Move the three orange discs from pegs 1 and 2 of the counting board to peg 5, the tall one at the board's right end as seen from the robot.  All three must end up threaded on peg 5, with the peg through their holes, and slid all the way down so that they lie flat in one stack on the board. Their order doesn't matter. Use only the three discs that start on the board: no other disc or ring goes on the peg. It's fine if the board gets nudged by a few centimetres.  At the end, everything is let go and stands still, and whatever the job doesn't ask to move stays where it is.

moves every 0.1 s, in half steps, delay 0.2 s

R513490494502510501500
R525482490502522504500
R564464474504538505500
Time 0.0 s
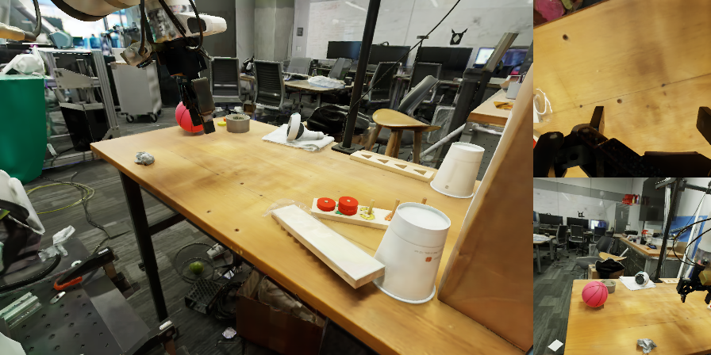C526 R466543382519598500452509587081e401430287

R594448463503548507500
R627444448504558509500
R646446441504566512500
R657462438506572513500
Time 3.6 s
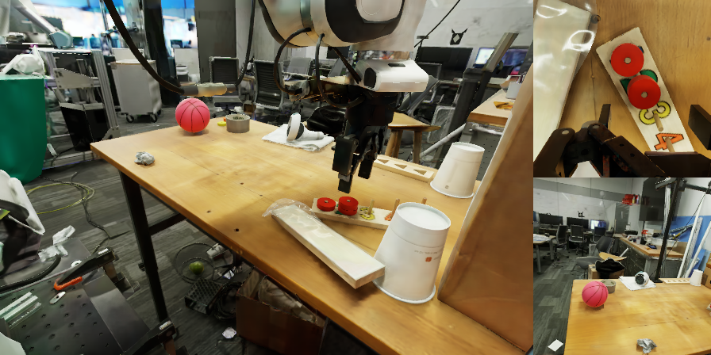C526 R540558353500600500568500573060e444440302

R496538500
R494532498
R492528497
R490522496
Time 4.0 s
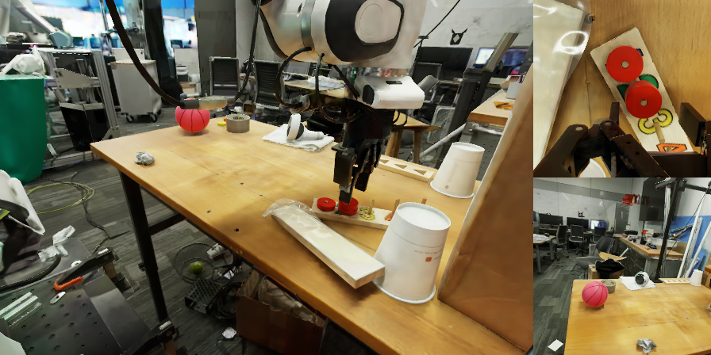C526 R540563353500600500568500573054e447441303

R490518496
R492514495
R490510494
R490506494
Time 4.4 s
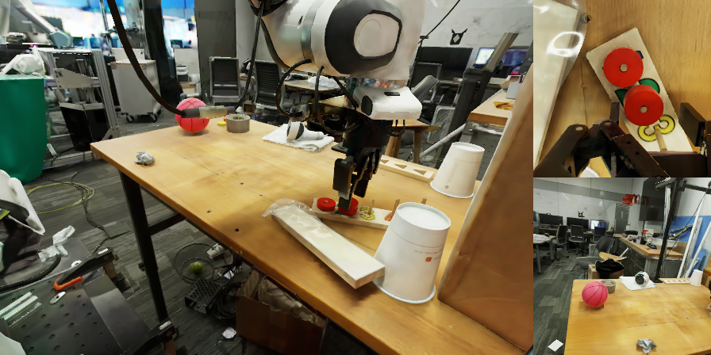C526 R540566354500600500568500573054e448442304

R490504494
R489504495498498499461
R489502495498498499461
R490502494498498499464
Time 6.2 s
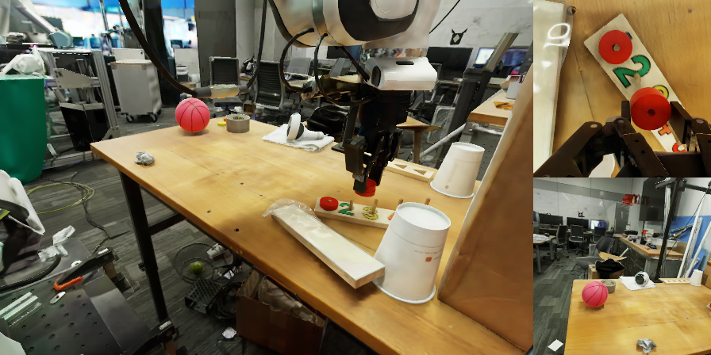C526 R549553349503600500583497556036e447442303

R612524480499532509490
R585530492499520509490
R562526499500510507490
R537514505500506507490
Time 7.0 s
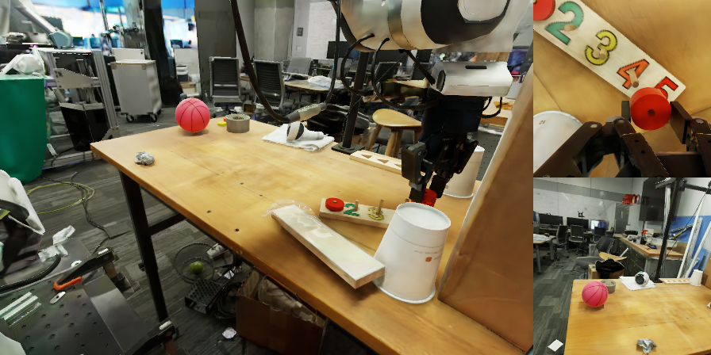C526 R568556344502600499593498537036e459451306

R503496502501502506490
R503498502
hold
hold
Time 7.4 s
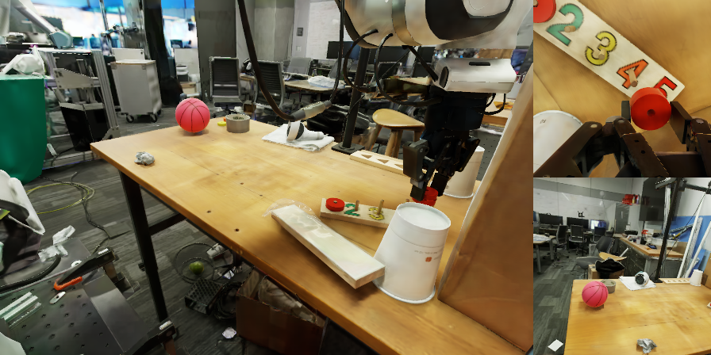C526 R568555344501600499593500536036e460451306

hold
hold
hold
hold
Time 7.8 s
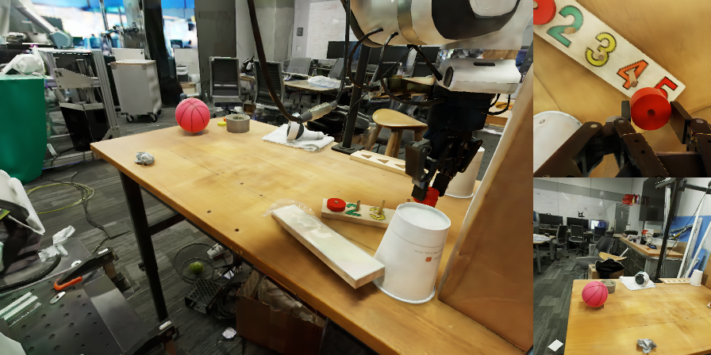C526 R569555344500600499593500536036e461452306

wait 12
R495494497
R492492497
R492484497500504500490
R492478497500508500490
R499476497499514502490
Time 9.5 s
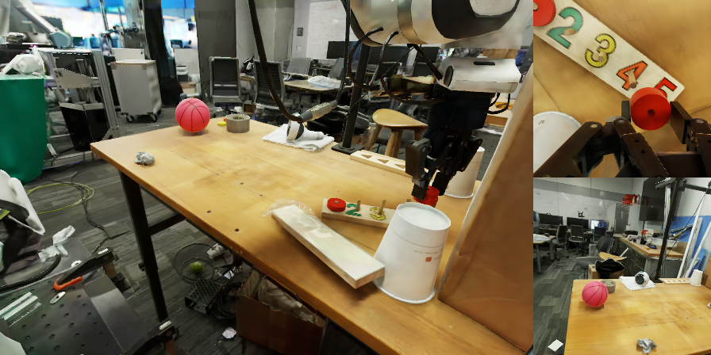C526 R569554345500600500593500536036e460452306

R508476498499518502490
R517482499499514502490
R524490499499508502490
R526502500
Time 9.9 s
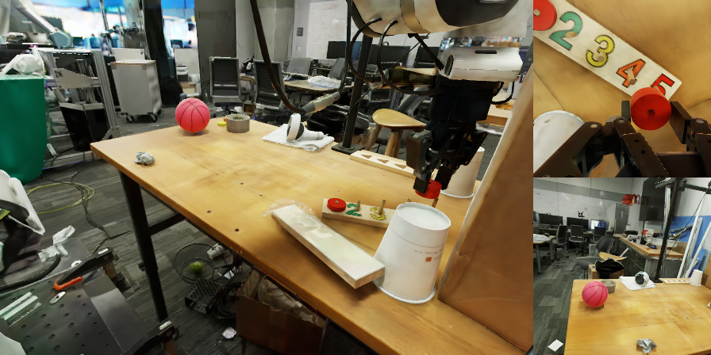C526 R569551344500600500595500530036e460451305

R528512501
R524522503
R521524504
R518520505
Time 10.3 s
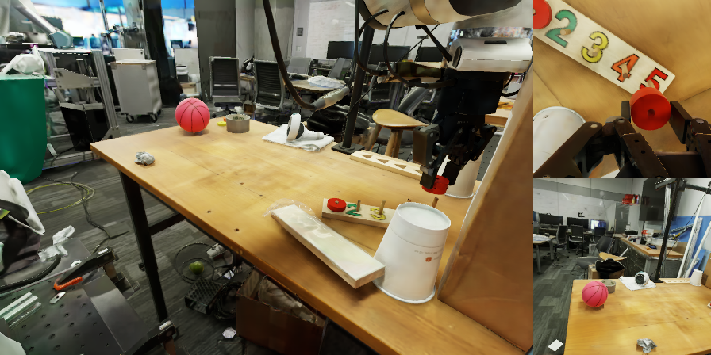C526 R571550344500600500596500529036e461452305

R516514505
R514510504
R512508503
R512508503
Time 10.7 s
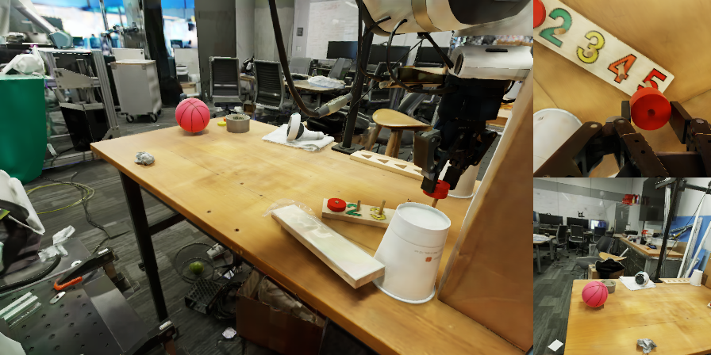C526 R572551344500600499596500529036e462453306

R510508504
R508506503
R503504502
hold
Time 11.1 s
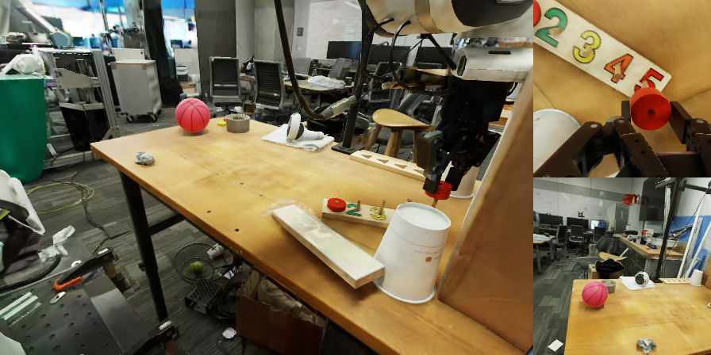C526 R573552344500600500596501529036e463454306

hold
hold
hold
hold
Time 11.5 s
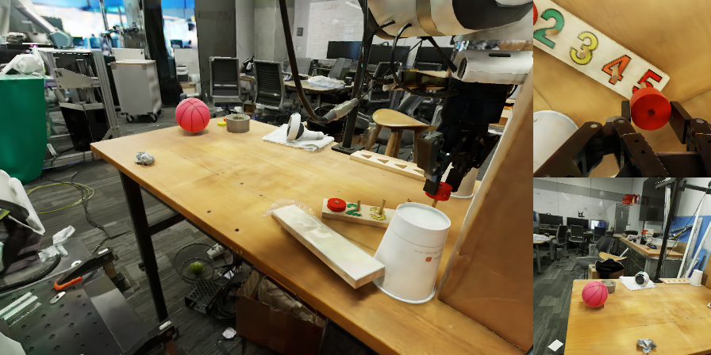C526 R573553345499600499596501529036e464455307

R502500501
R506500502
R506502502
R506504502
R504506500
R503508499
R503510499
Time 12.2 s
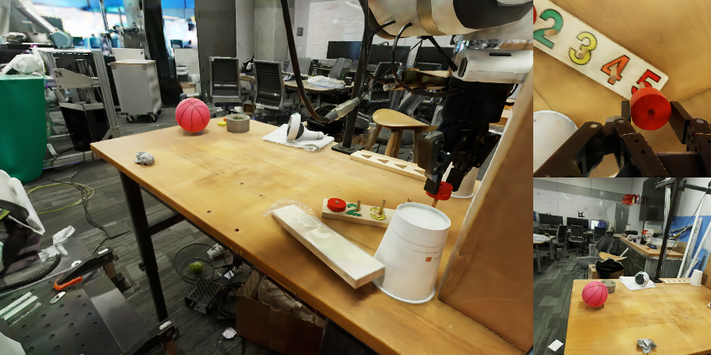C526 R574553345500600499596501529036e464455307

R501510498
R501510498
R501510498
R501510498
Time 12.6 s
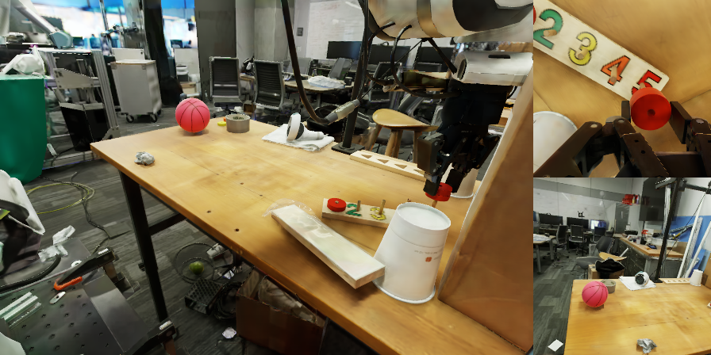C526 R574553345499600499596501528036e464456307

R501512498500500500490
R501512498
R501512498
R501510498
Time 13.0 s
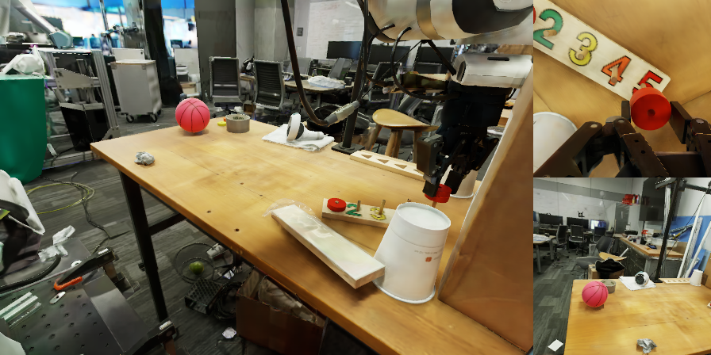C526 R574554345499600499596501528036e464456307

R503508499
R503508499
R503508499
R503508499
R503508499
R503508499
R503508499
R503508499
R503498499
R503486499
R501480498504500500490
R501474498507500500490
R502478497507500500490
R501482491
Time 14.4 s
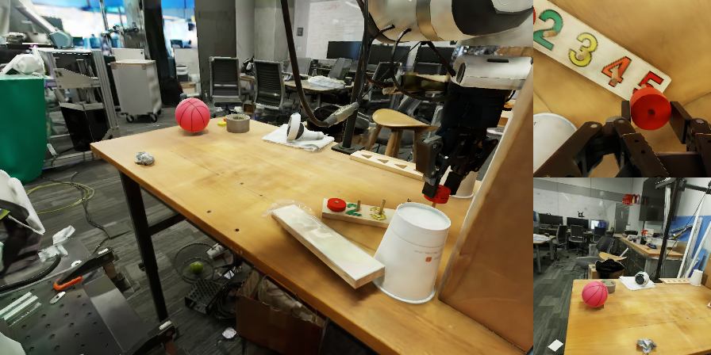C526 R574554345498600500596502528036e464456307

R502486489
R500490488
R500490488
R500490488
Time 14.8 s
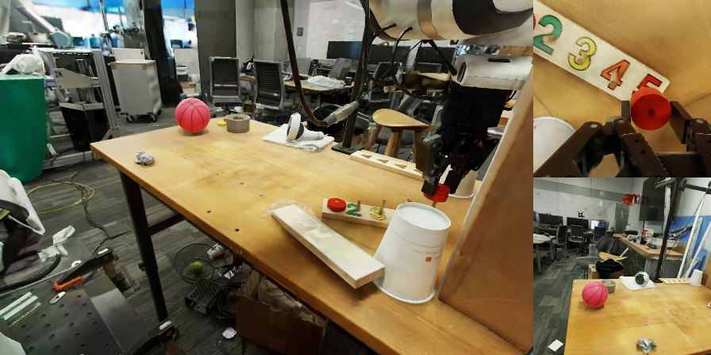C526 R574554345498600501596501527036e464456307

R500490488
R500490488
R500490488
R501490491
R500490493
R497490498
R494494501
R493496503
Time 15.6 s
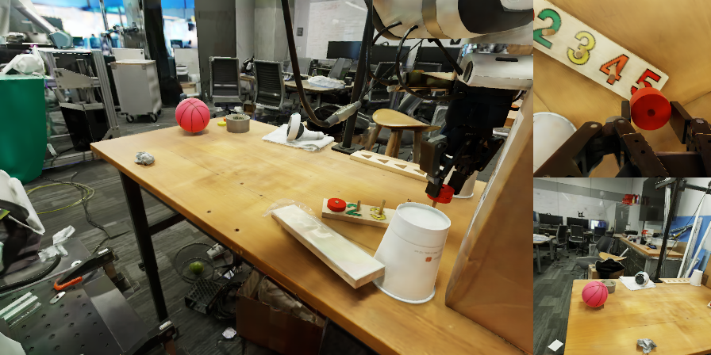C526 R574553344498600502596501528036e464456306

R493496503
R493496503
R493496503
R493498503
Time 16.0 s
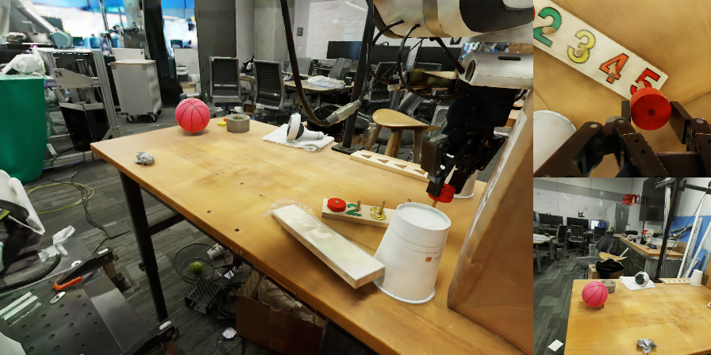C526 R574553344499600502596501529036e464455306

R495500504
R497502505
R500502504
hold
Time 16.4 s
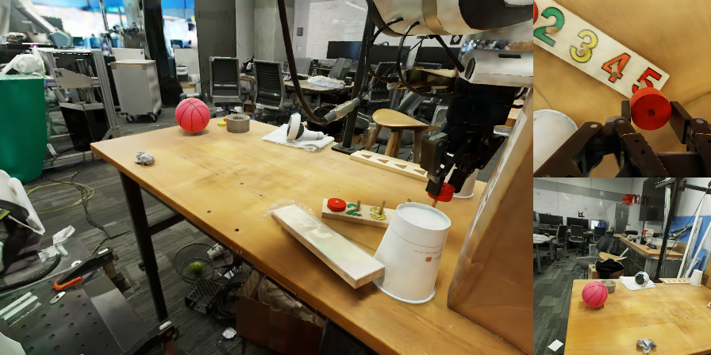C526 R574552344499600503596501529036e464455306

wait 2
R504502505
R507504507500500500490
R506504506
R506506506
R507508504
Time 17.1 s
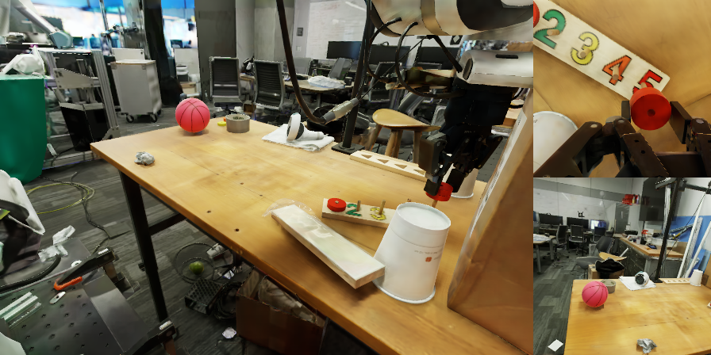C526 R573553344498600503596501529036e464455306

R507508504
R508508503
R508508503
R508508503
R508508503
R506506502
R505502503
R505498503
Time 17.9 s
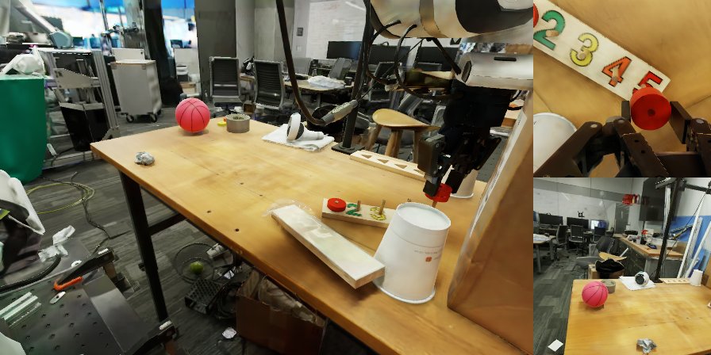C526 R573554345498600503596501529036e464455306

R505496503
R505496503
R503498502
hold
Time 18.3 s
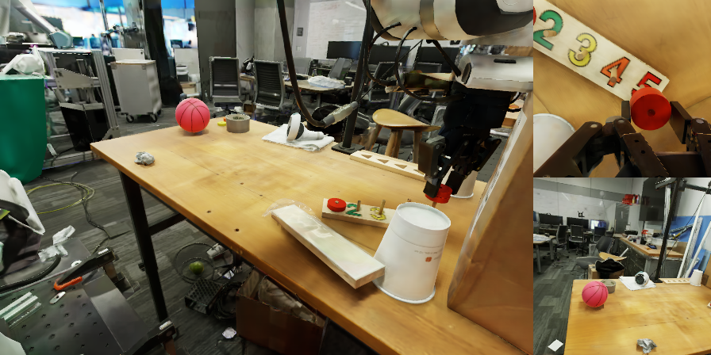C526 R574554345499600503596500529036e464455306

hold
hold
hold
R497498498
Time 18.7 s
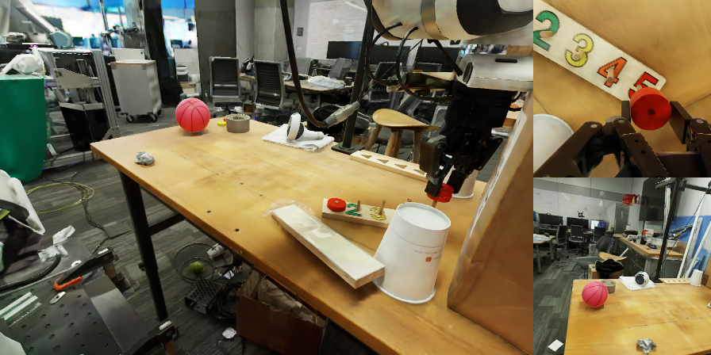C526 R575554345499600503596500529036e465456306

R497498498
R497498498
R497498498
R497498498
R497498498
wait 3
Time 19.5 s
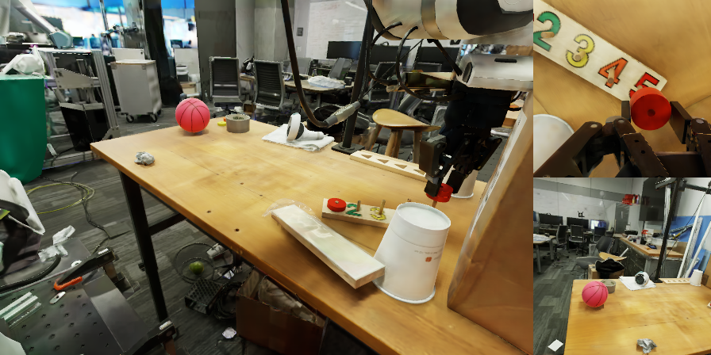C526 R574554345499600503596501529036e465456306

R497500498
R497500498
R497500498
R497500498
R497500498
hold
R496500500
R496500500
R496500500
R497500498
R497500498
R497500498
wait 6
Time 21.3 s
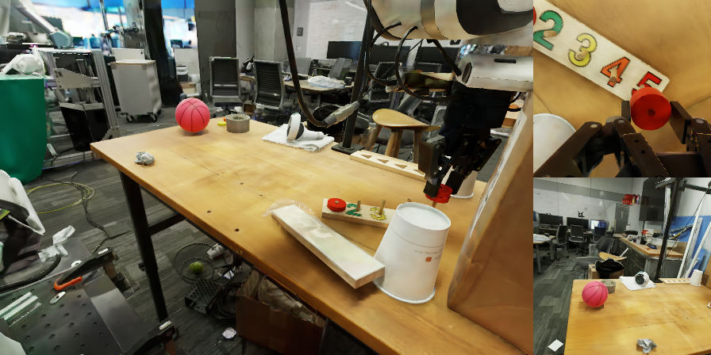C526 R574554345498600503596501529036e464456306

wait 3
R502504501
R502506501
R502506501
R502506501
R503506502500500500490
R503508502
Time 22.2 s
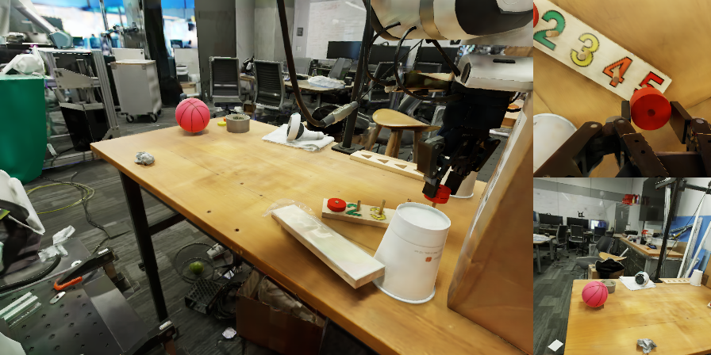C526 R573554344498600502596501529036e464455306

R503508502
R503508502
R505506503
R505506503
R505506503
R505506503
R505506503
R505506503
R505506503
R503506502
R504506500
R504506500
R504506500
R503506502
R505506503
R506506502
R506506502
R506504502
R506504502
R508504503
R508506503
R508506503
R508506503
R510506504
R510506504
R510506504
R510506504
R510506504
R508506503
R508506503
R508506503
R508506503
R508506503
R508506503
R504498500
R498492499
R497488498
R494482498
R492480497
R490480496
R492480497
R494482498
R494484498
R497486498
R497486498
R497486498
R497486498
R497486498
R497486498
R497486498
R496486500
R496488500
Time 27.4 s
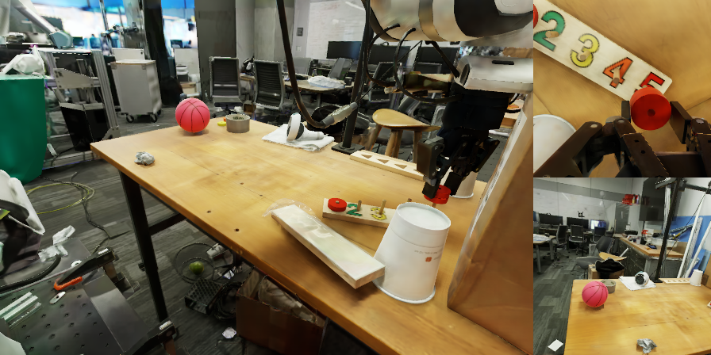C526 R573554345498600503596501529036e464455306

R494492498
R494496498
R494500498
R495502497
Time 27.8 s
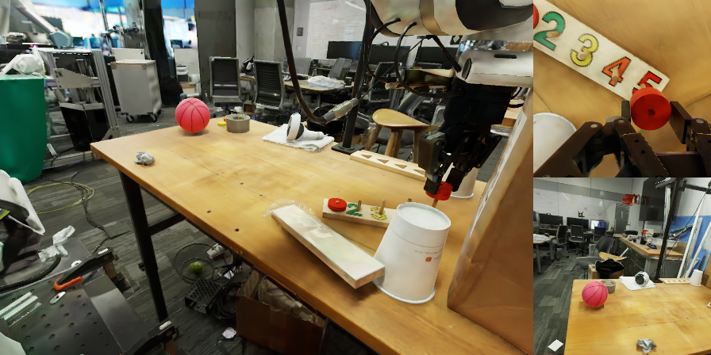C526 R573552345499600503596500529036e464455306

hold
hold
hold
hold
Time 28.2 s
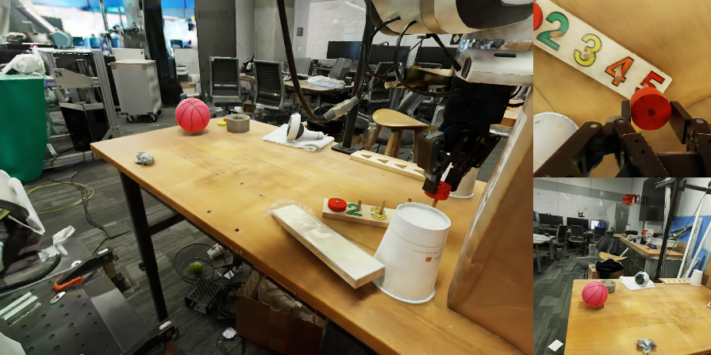C526 R573553345498600502596501529036e464455306

R500502500
R502504501
R504506500
R504508500
R506508502
R508510503
R508512503
R510514504
R512514503
R512514503
R514514504
R516514505
R516512505
R516512505
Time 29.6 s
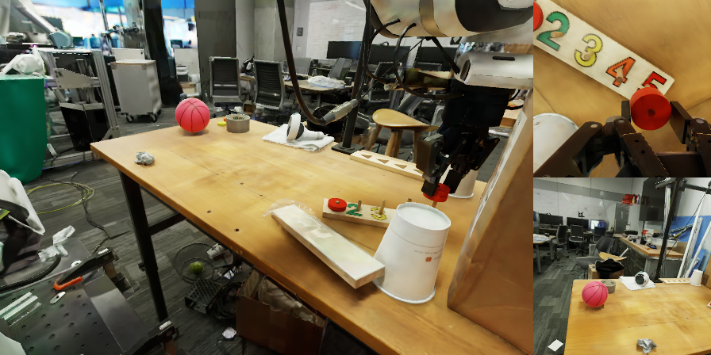C526 R573553345497600502596502529036e464455306

R516512505
R516512505
R516512505
R517510506
R517510506
R517508506
R516508505
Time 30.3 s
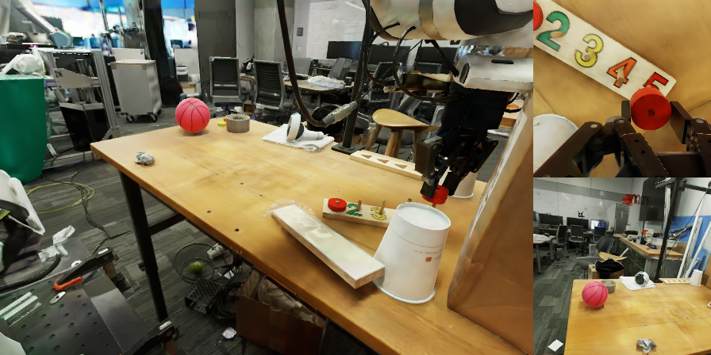C526 R573554344497600502596502529036e464456306

R514508504
R510508504
R508508503
R506508502
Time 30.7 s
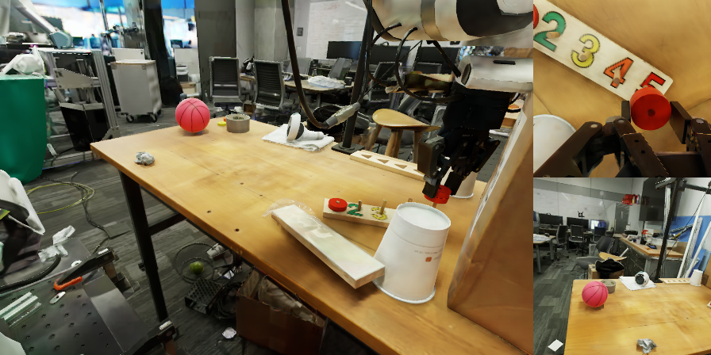C526 R574554345498600502596502529036e465456306

R504508500
R503508499
R500508500
R500508500
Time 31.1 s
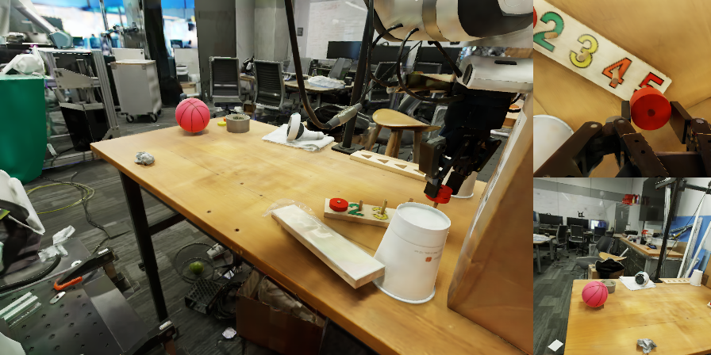C526 R575554345498600502596501529036e465456306

R500508500
R497508498
R495508497
R490508496499500502490
R487508494
R483508494
R479508492500500504490
R478508491
R473508490
R475500491
R478492491499500502490
R479488492
R479482492
R478482491
R475480491
R478482491
R479482492
R479484492
R481486493
R481486493
R481486493
R481486493
R481486493
R481486493
R481486493
R484488495
R489492495
R494498498
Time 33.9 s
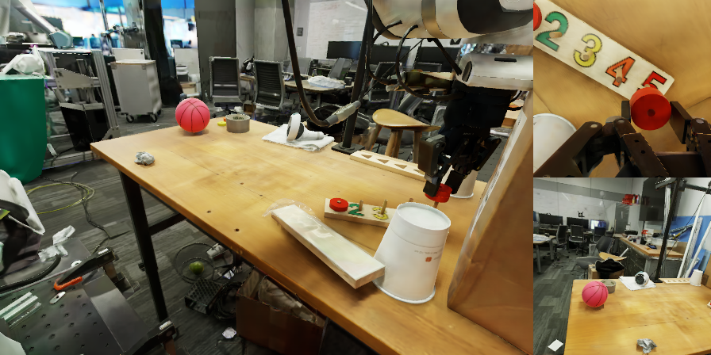C526 R573553345497600502596502529036e464455306

hold
R502504501
R504504500
R504502500
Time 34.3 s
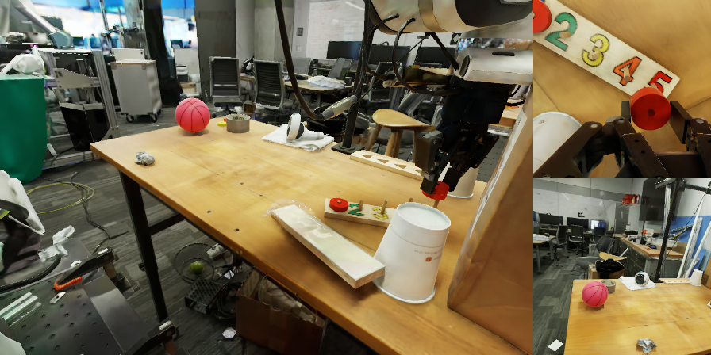C526 R572552344497600502596502529036e463454306

R507502500
R506502502
R506502502
R506502502
R506502502
R506502502
R506502502
R506502502
R506502502
R506502502
R506500502
R506500502
R504500500
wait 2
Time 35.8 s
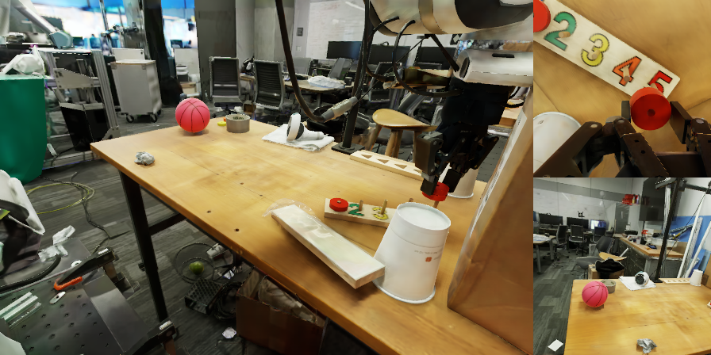C526 R572553344497600502596502529036e463455306

hold
R503498502501502498490
R508498503
R511500505501504498490
R516500505501506498490
R516502505
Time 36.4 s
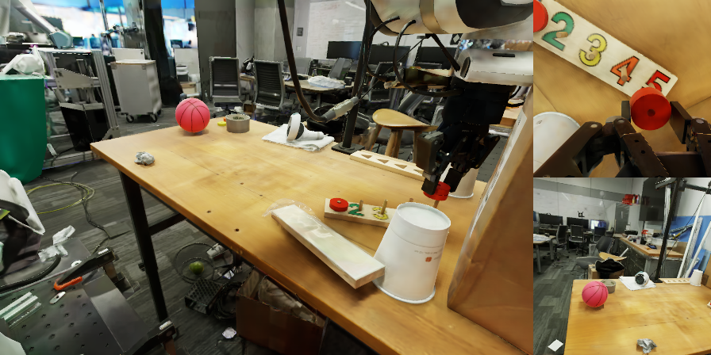C526 R573552345497600502596502528036e464455306

R516504505
R511504505
R508504503
R504504500
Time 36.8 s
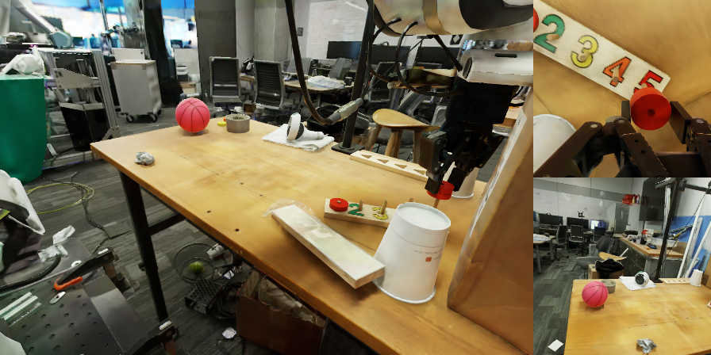C526 R575553345498600502596501526036e465456306

R502504501
hold
hold
hold
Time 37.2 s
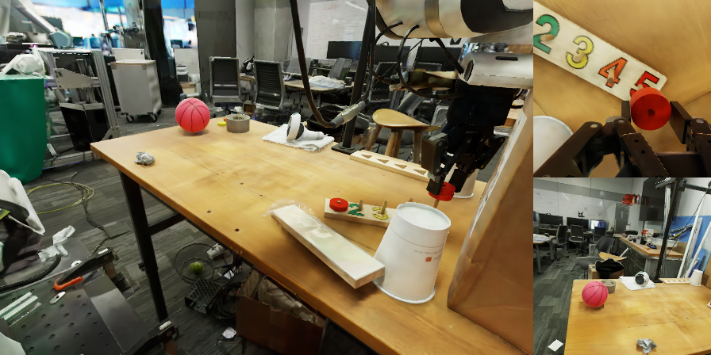C526 R576553346499600502597501526036e466457307

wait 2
R500500500
R500502500
R499504502
R499506502
R499508502
R499508502
R499506502
R497506501
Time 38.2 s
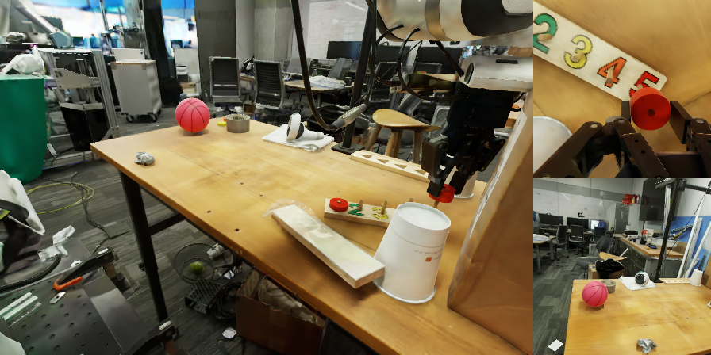C526 R576554345498600502597501526036e466458307

R497506501
R496506500
R494508501
R493508500
R493508500
R491508499499500502490
R491508499
R489508498
R489508498
R488508497
R488508497
R486508496
R486508496
R486508496
R486508496
R486508496
R486508496
R486508496
R486508496
R488506497
R488508497
R488508497
R488502497
R489496498
R488492497
R486488496
R486486496
R486486496
R488486497
R490482496
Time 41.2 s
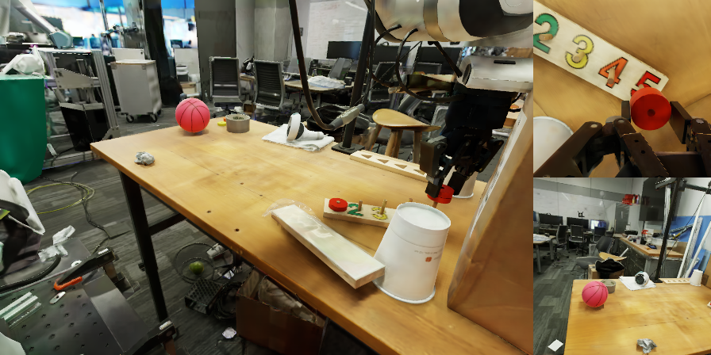C526 R575555345498600501597502526036e466457307

R497480498
R500480500501500498490
R502484501
R502488501
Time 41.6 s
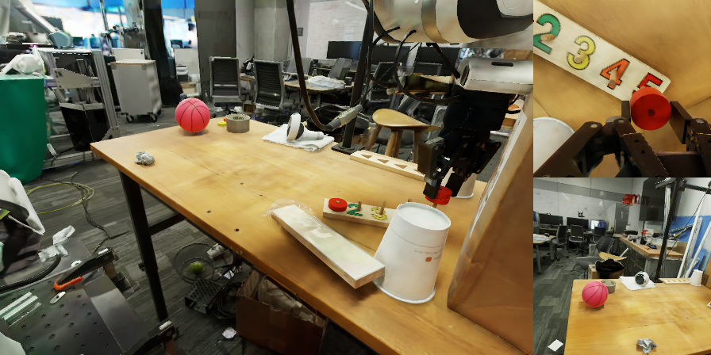C526 R574554345498600501597502526036e465457307

R502492501
R502492501
R502492501
R502494501
R502494501
R502494501
R502494501
R502494501
R502494501
hold
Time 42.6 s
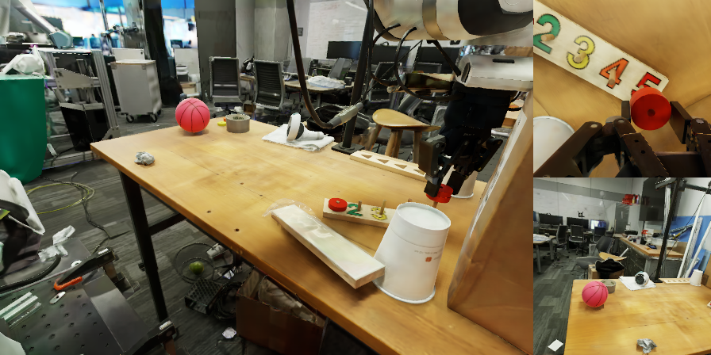C526 R575554345498600502597502526036e465457307

hold
hold
hold
hold
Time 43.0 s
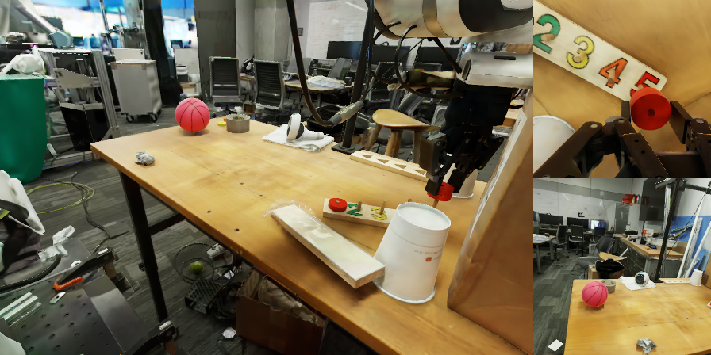C526 R575553345498600502597502526036e465456307

R498502499
R499502497
R498504496
R498506496
R498508496
R498510496
R498510496
R498512496
R498512496
R498512496
R499512497
R501510498
R501508498
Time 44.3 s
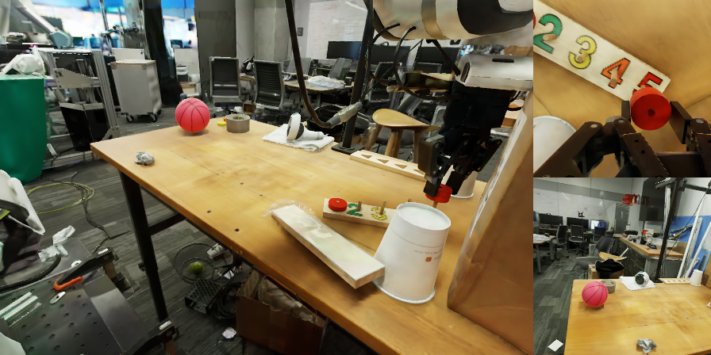C526 R574554345497600501597502526036e465456307

R501508498
R501508498
R503506499
R503506499
R503506499
R503506499
R501500498
R499494497
R498490499
R497486498
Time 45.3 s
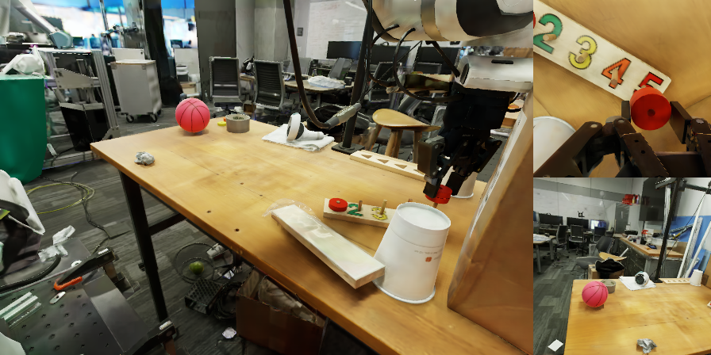C526 R574554345498600502597502526036e465456307

R490486496
R485486493
R483486494
R481486493499500502490
R483486494
R486486496
